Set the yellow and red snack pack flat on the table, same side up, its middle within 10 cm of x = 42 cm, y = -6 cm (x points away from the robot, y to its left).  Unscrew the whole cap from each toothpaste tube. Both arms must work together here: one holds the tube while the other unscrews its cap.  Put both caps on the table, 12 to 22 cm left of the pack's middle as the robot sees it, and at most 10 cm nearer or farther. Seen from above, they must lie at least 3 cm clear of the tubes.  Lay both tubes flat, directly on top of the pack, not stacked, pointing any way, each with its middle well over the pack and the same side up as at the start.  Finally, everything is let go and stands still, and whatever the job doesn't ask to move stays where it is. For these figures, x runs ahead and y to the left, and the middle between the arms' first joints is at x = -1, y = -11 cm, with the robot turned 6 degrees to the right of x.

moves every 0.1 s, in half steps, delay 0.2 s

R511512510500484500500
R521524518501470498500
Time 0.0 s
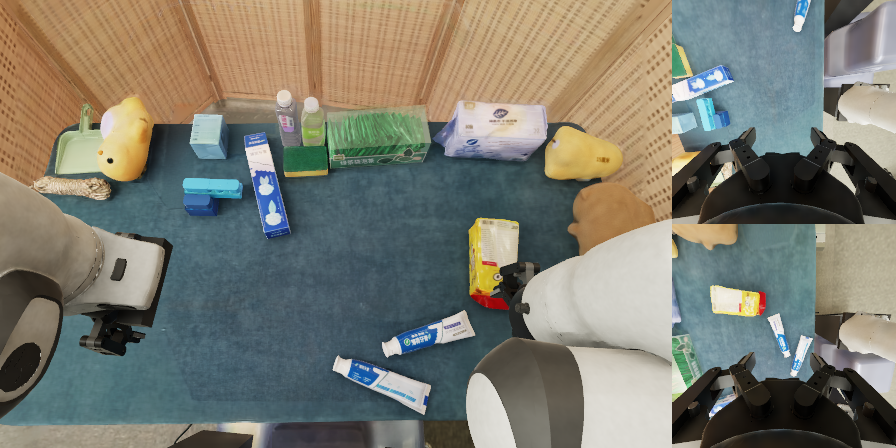C569 R560631266502600499495499400085e552544149 L436632275498600497492497400085e427544159

R531536526499456497500
R539548528497450497500
R540558531493448495500
R540562533494446494500
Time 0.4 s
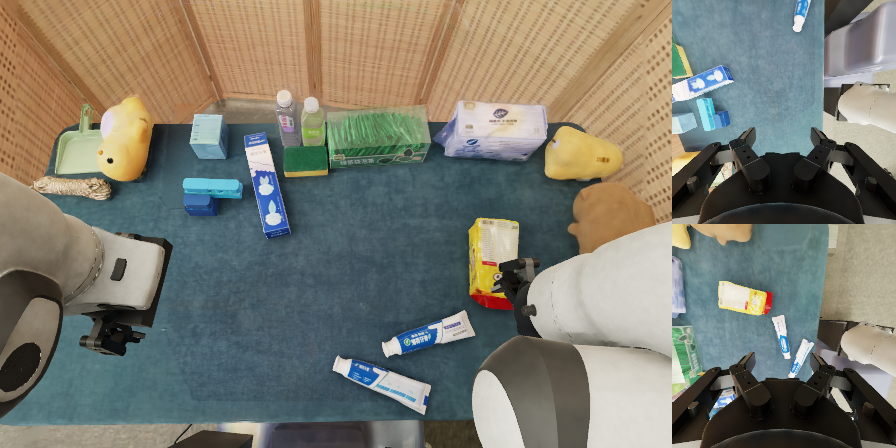C569 R563632269502600502512502401085e553543151 L436632275498600497492497400085e427544159

R539562535494446494500
R539560535494444494500
R539558535494444494500
R539556535494444494500
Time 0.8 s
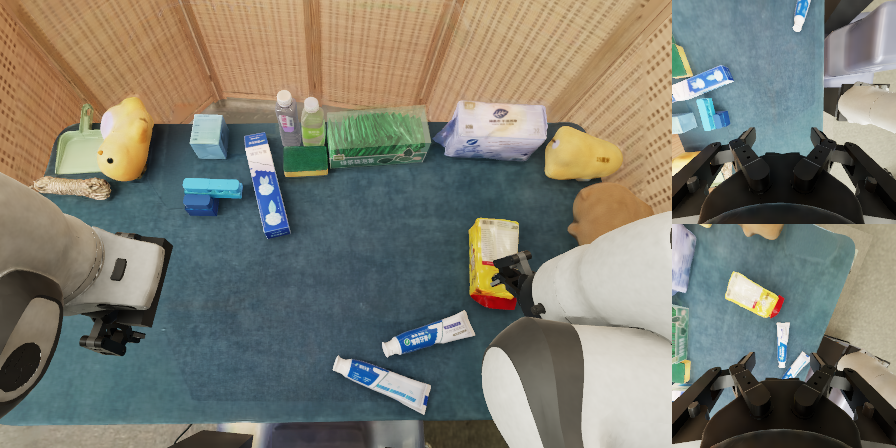C569 R568639274504600502537501407085e555541158 L436632275498600497492497400085e427544159

R539554535496446494500
R540552537496446494500
R540552537496446494500
R542552538494446494500
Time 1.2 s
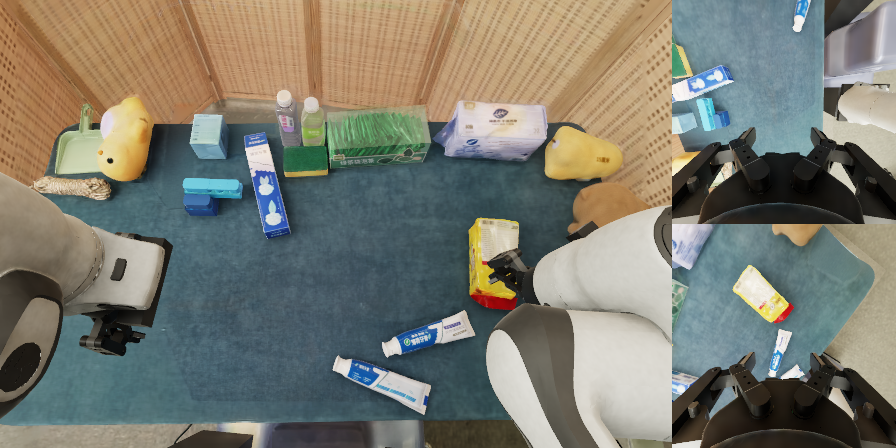C569 R573645278505600504560500420085e558539165 L436632275498600497492497400085e427544159

R542552538494446494500
R543552540494444492500
R543552540494444492500
R543552540494444492500
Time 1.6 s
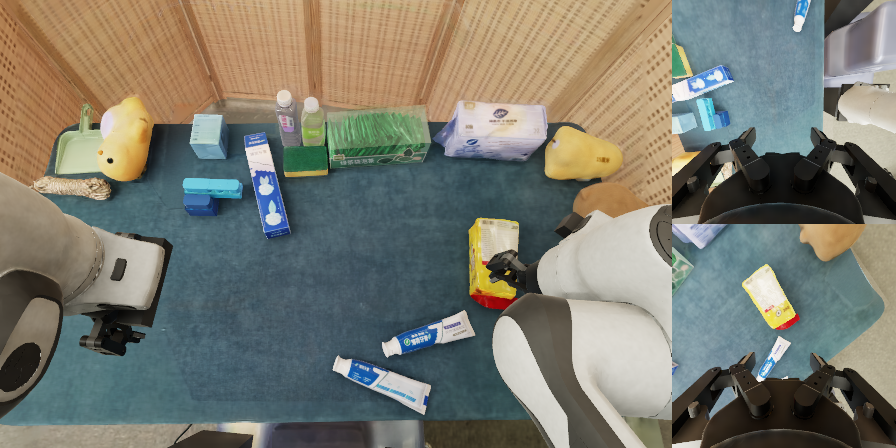C569 R579651282505600505579499439085e560537173 L436632275498600497492497400085e427544159

R534540531494460494500
R532538530494464494500
R531536528494466494500
R529534527496466494500
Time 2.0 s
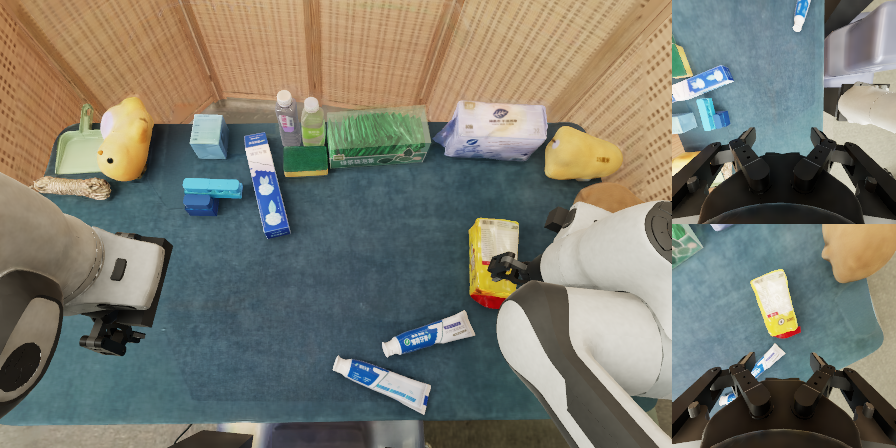C569 R583656286506600506591497458085e561537180 L436632275498600497492497400085e427544159

R524530521496474494500
R521528520496478494500
R519526519498480495500
R519526519498480495500
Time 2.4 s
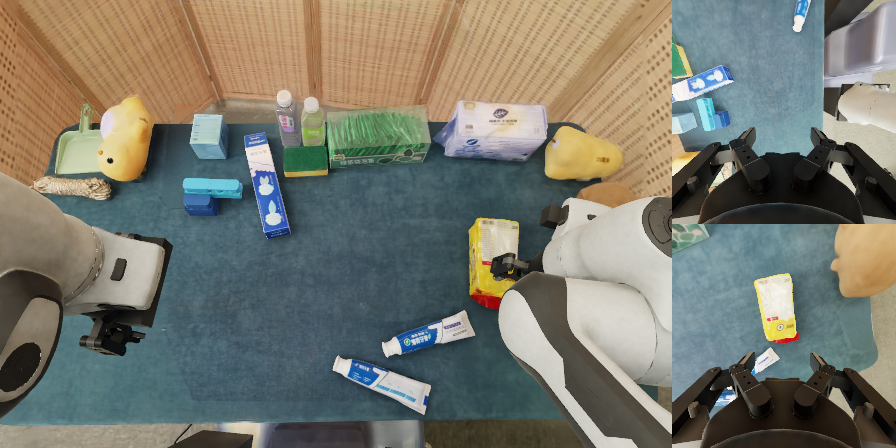C569 R586659288507600506595496470085e561537185 L436632275498600497492497400085e427544159

R519526517497480497500
R520528515495480496500
R519528517495480496500
R514524515497486497500
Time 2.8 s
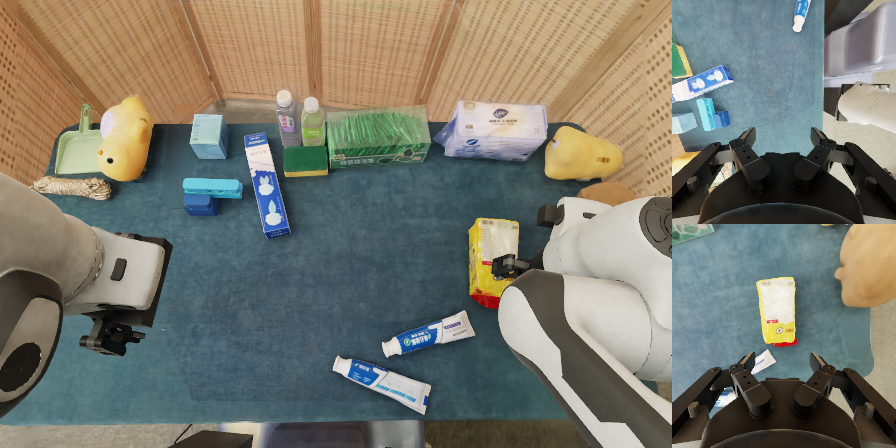C569 R588660290507599507598495479085e562537187 L436632275498600497492497400085e427544159

R511520512496490499500
R507516509496494499500
R506514508
R504514508
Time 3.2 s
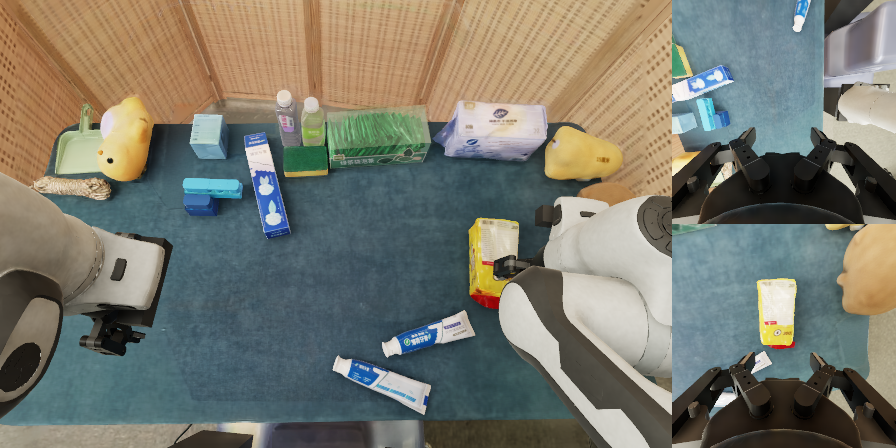C569 R589662291508599507598494484085e562537190 L436632275498600497492497400085e427544159

R504514508
R504514506
R504510506
R502506505
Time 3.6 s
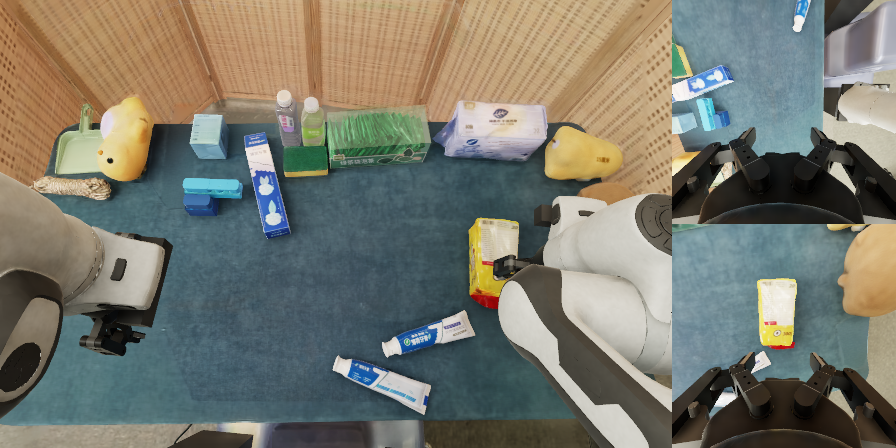C569 R589663291508599506599493485085e562537191 L436632275498600497492497400085e427544159

hold
hold
R496496499
R497496497
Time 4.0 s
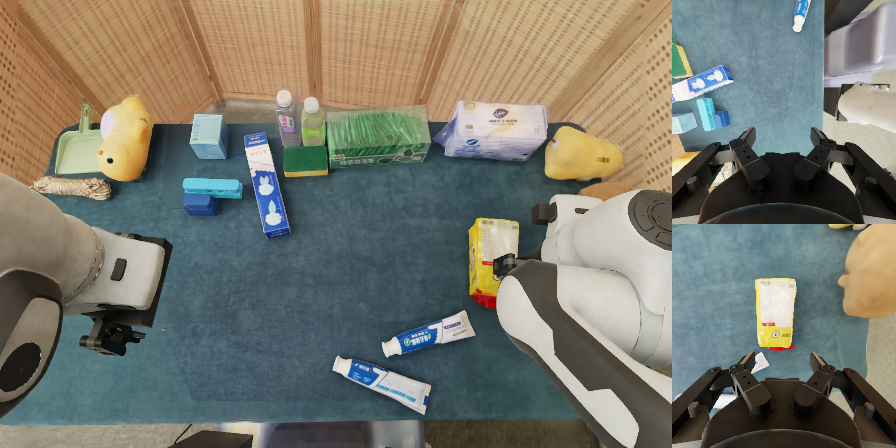C569 R590664292509599505599492486085e561537193 L436632275498600497492497400085e427544159

R497496497
R497496497
R497496497
R497496497
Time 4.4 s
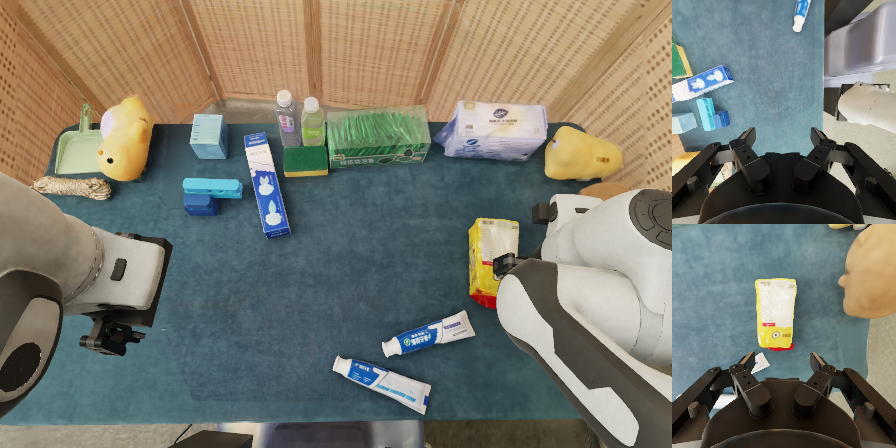C569 R590664292508600505599493485085e561537193 L436632275498600497492497400085e427544159

R497496497
R497496497
R497496497
R497496497
R497496497
R497498497
R498498495
R498500495
R498502495
R498502495
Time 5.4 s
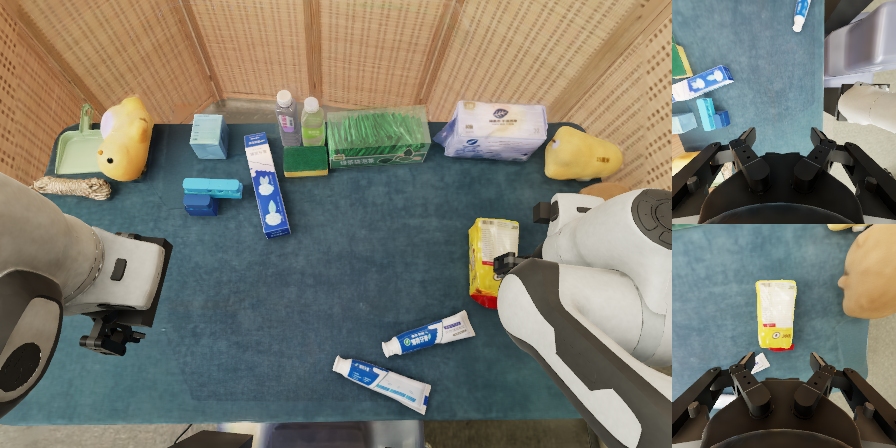C569 R590663293508599506599493485085e561537193 L436632275498600497492497400085e427544159

R498502495
R499502497
hold
hold
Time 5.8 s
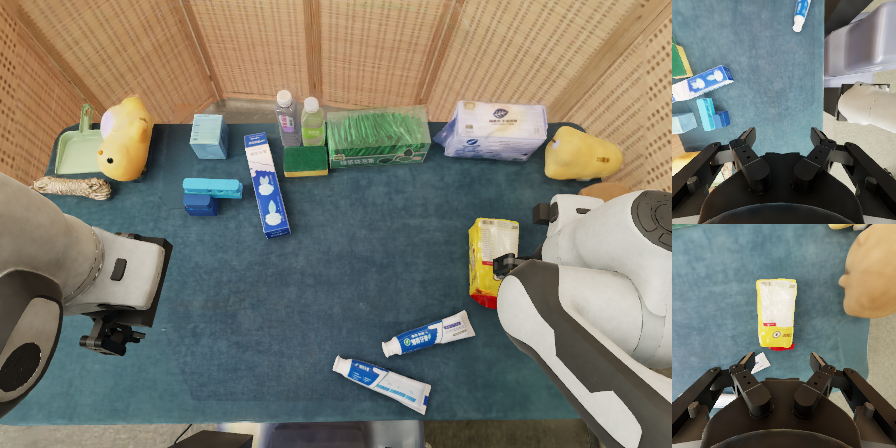C569 R589663292508600506599493485085e561537193 L436632275498600497492497400085e427544159

hold
R494518500496500492500
R489536501494502485500
R485554501491502478500
R485568506489504471500
R490578511488504466500
R493584514488504466500
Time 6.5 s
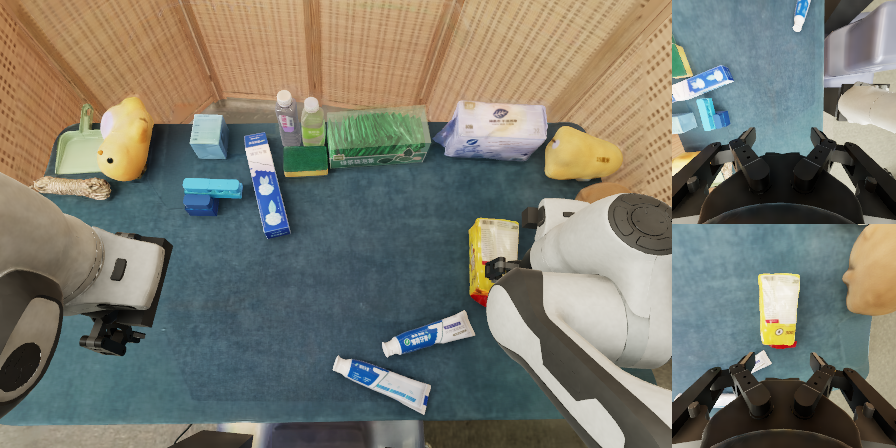C569 R586668290515599502598486485085e560537196 L436632275498600497492497400085e427544159

R494586517488504466500
R495586521488502466500
R502590526492502474500
R507594530496500482500
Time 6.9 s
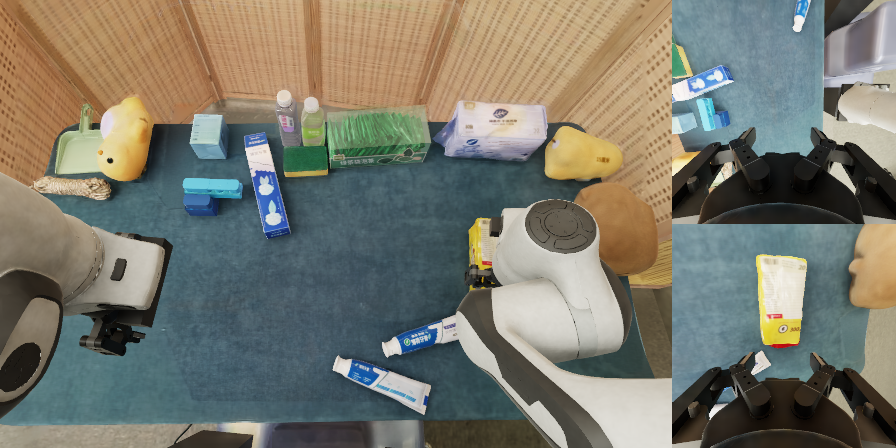C569 R582678288527596496595473485085e558539205 L436632275498600497492497400085e427544159

R515574531498500487500
R529556527499500489500
R536538523499500489500
R550526521501498492500
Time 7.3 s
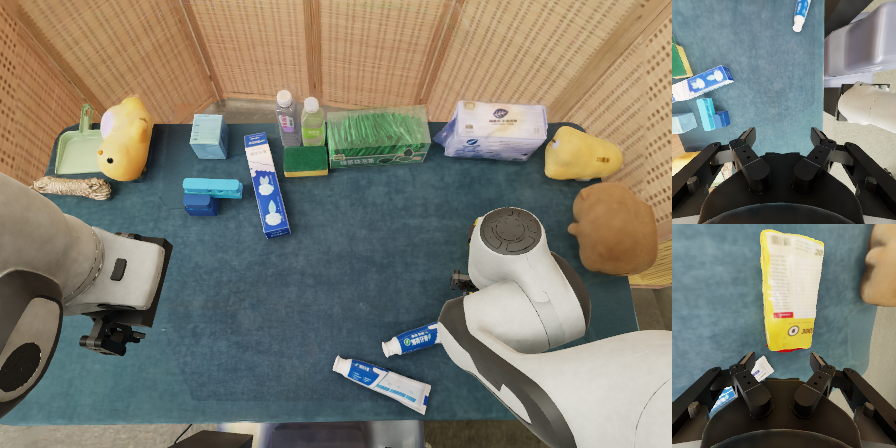C569 R581686289530595494594470485085e556541212 L436632275498600497492497400085e427544159

R559520518502496494500
R553518518502496494500
R547522516504492508500
R537528515504488518500
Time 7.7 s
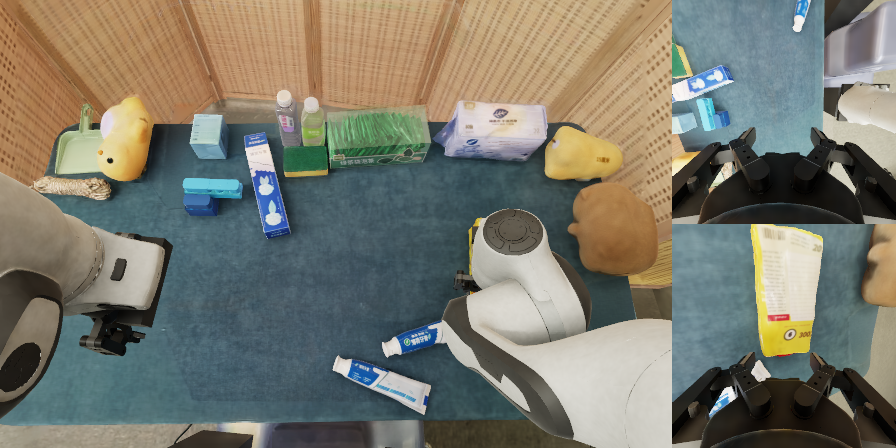C569 R585687289530595495594470485085e557542215 L436632275498600497492497400085e427544159

R528536512504488527500
R521542507503490528500
R514544507501494528500
R508546507502496520500
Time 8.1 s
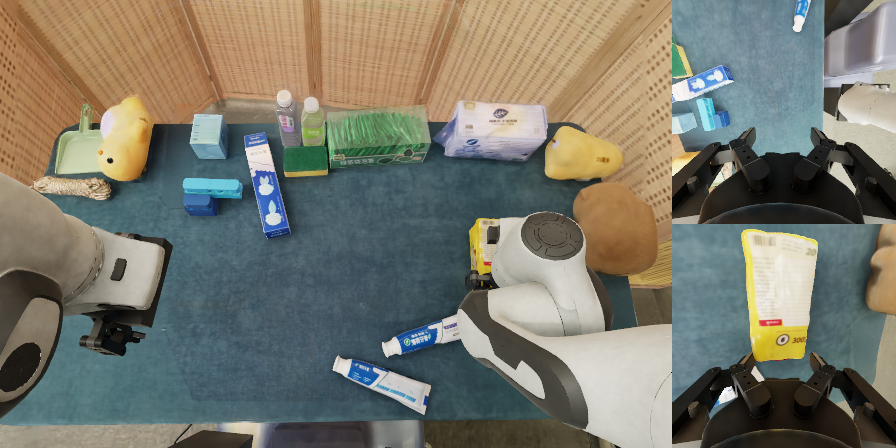C569 R589688290518598498598482489085e559543215 L436632275498600497492497400085e427544159

R504546508500498513500
R501546509499498508500
R501542509500500506500
R502536511
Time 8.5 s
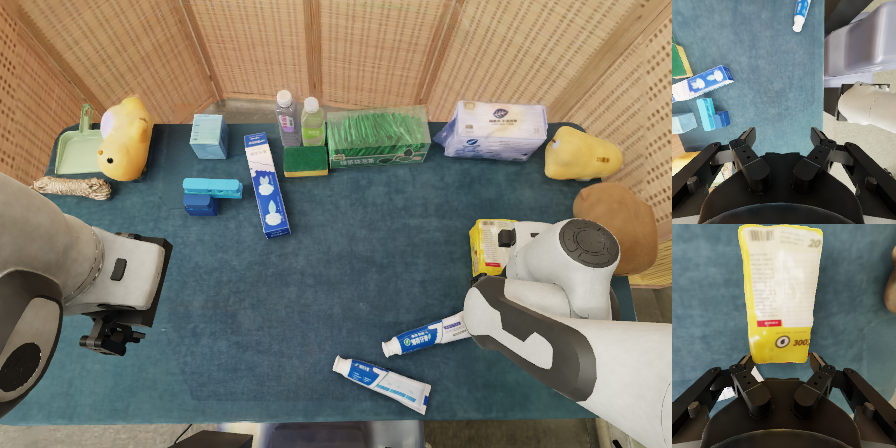C569 R589691290509600500599491491085e561544217 L436632275498600497492497400085e427544159

R504530512
R505526510
R504524512
R504524512
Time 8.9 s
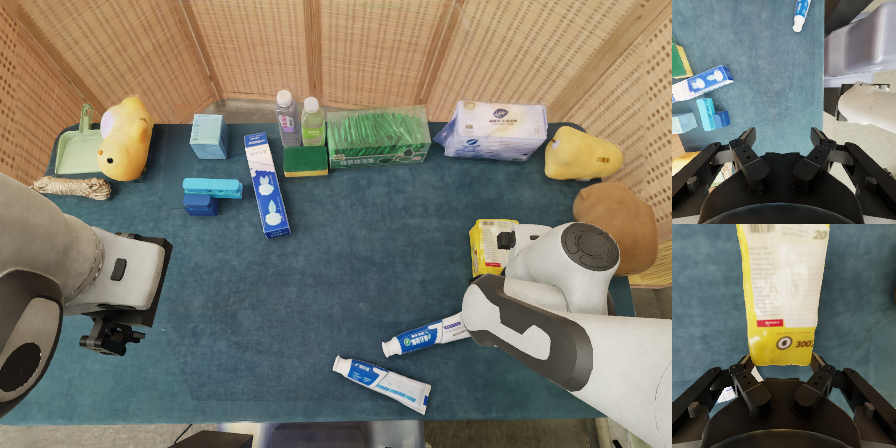C569 R589693290507600500599493491085e562544219 L436632275498600497492497400085e427544159

R505522510
R505518510
R503512510
R501504509
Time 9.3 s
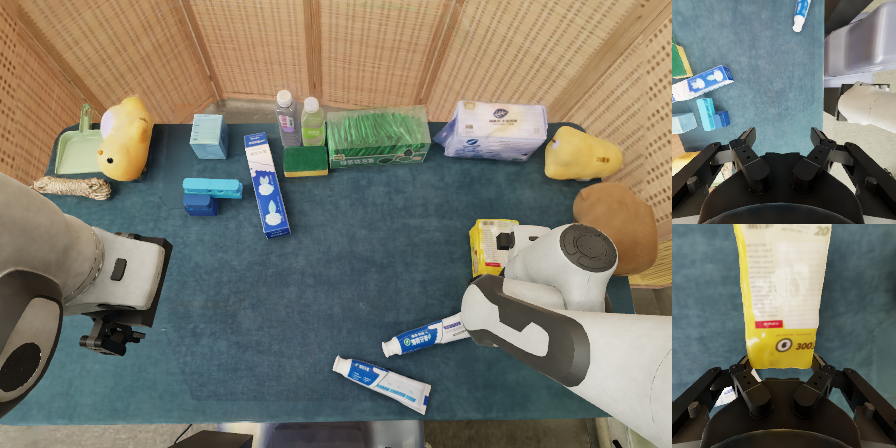C569 R590695290507600500599493491085e563545220 L436632275498600497492497400085e427544159

R501498504
R499494502
R498492499
R498494499
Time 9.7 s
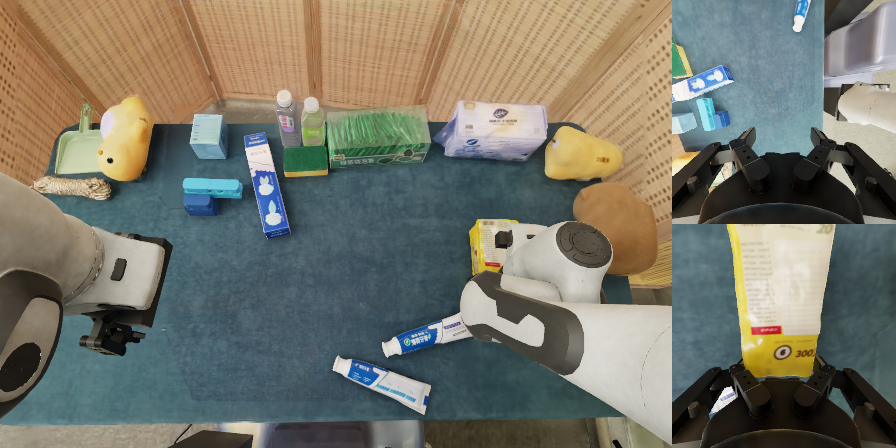C569 R590697291507600499599493491085e563546222 L436632275498600497492497400085e427544159

R499494497
R499494497
R499494497
R499494497
R499494497
R499494497
R499494497
R499494497
R499494497
R498496495
R498498495
R498498493
R498500493
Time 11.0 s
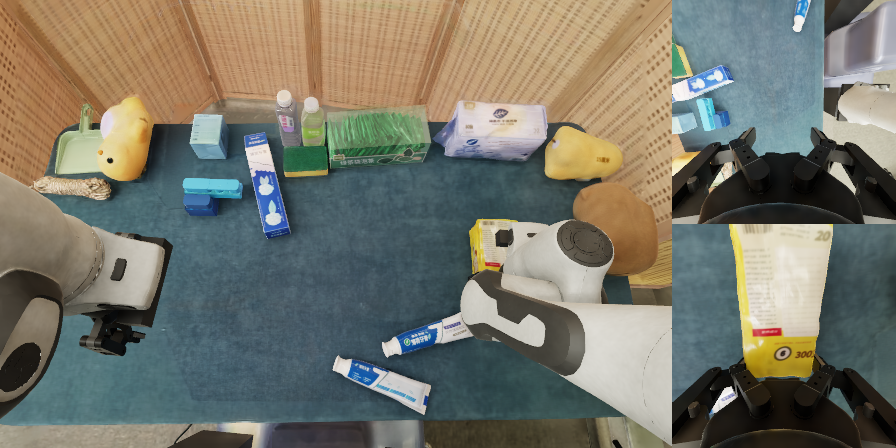C569 R590696292507600500599493491085e563546222 L436632275498600497492497400085e427544159

R498500493
R498502493
R499502496
hold
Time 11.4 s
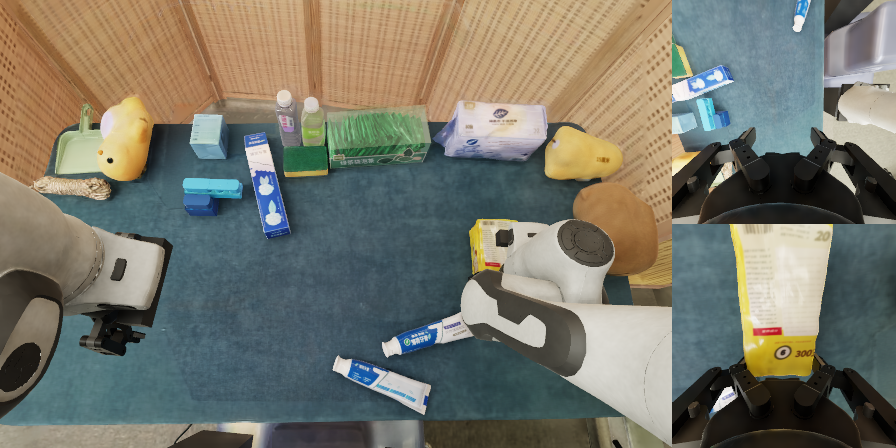C569 R590696291507600500599493491085e563546222 L436632275498600497492497400085e427544159

hold
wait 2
R500500500500500500460
R500500500500500500460
R500500500500500500460
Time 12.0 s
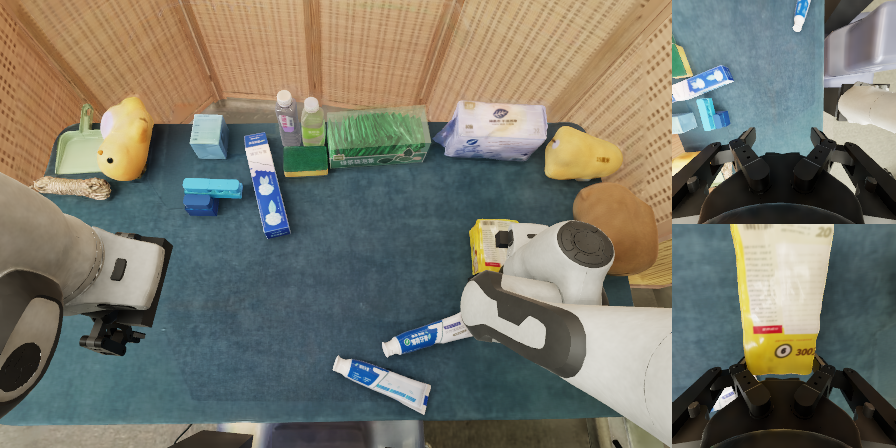C569 R590696291507600500599493491085e563546221 L436632275498600497492497400085e427544159

R501504498500500500460
R501504498500500500460
R501504498500500500460
R501504498500500500460
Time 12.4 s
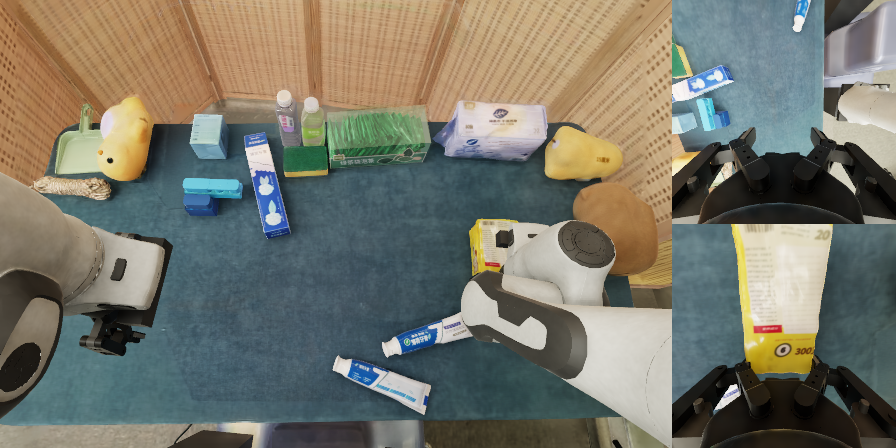C569 R590695291507600500599493491074e563546221 L436632275498600497492497400085e427544159

R501504498
R501504498
R500504500
R500504500
R498472499
R494442498
R476414496
R456388498500504500490
R434386501
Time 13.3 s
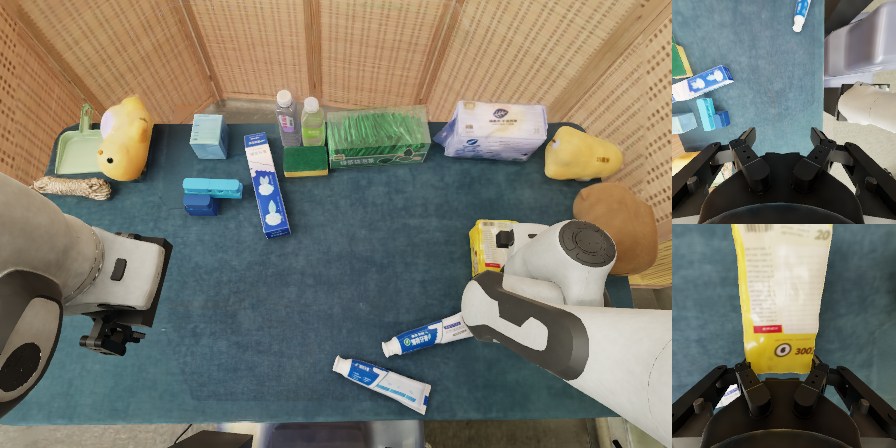C569 R589693290506600498599493491074e562544218 L436632275498600497492497400085e427544159

R415396500505506498490
R416416498505506498490
R413436493505504498490
R416450492504502495490
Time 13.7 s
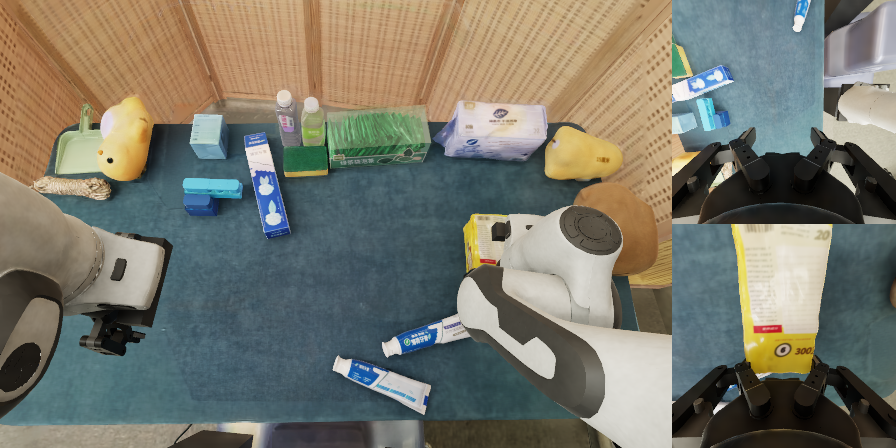C569 R579681289505600497599494490074e559540208 L436632275498600497492497400085e427544159

R416456492504502495490
R412462493504500495490
R409464494506500496490
R409466494506498496490
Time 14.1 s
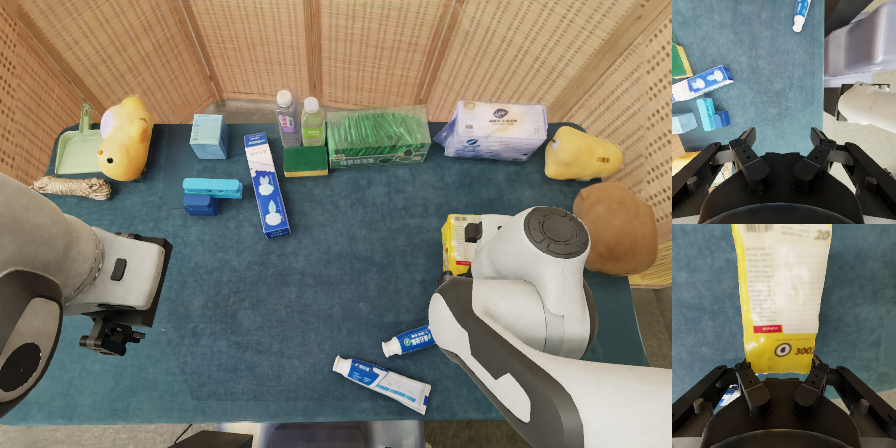C569 R565678287505600497599495490073e556538202 L436632275498600497492497400085e427544159

R437468497506500496490
R436470497505500498490
R431470497505500498490
R417470497
